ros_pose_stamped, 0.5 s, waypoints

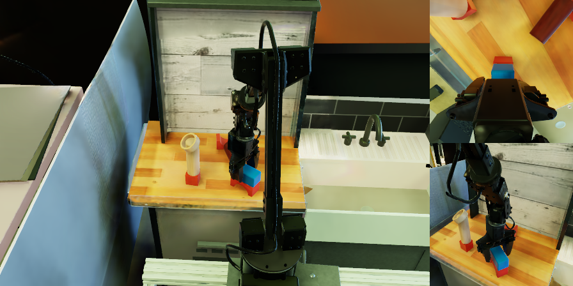R 270 43 54, -3 0 -100, 83 -56 -3, 46. Camera -416 59 723, 76 5 -65, 7 -100 0
pose: {position: {x: 0.2696, y: 0.0430, z: 0.0544}, orientation: {x: -0.883, y: -0.469, z: 0.015, w: 0.009}}
gripper: {position: 0.0462}

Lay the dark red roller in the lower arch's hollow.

pose: {position: {x: 0.3170, y: 0.0558, z: 0.0692}, orientation: {x: -0.959, y: -0.284, z: 0.002, w: 0.005}}
gripper: {position: 0.0476}
